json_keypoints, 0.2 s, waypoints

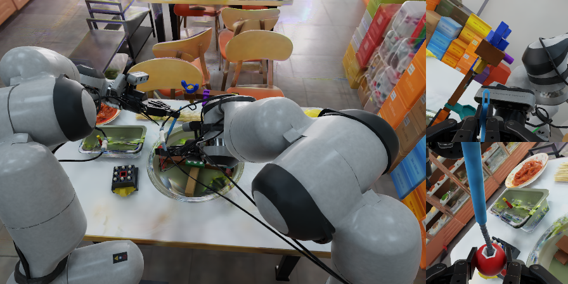R 452 222 180, 21 89 -40, 65 -43 -62, 41. L 520 173 295, -19 -97 -17, -84 6 55, 10. Camera -120 -2 952, 63 5 -78, 8 -100 0
{"right": {"points": [427.4, 114.5, 228.0, 432.7, 234.7, 199.2, 472.2, 208.6, 161.4]}, "left": {"points": [542.4, 288.9, 315.7, 507.6, 173.8, 303.2, 532.3, 171.8, 287.0]}}

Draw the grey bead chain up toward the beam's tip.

{"right": {"points": [426.5, 112.3, 231.5, 445.1, 224.2, 190.9, 458.8, 215.1, 177.7]}, "left": {"points": [542.4, 288.8, 315.9, 511.7, 173.4, 300.8, 528.4, 172.1, 289.8]}}
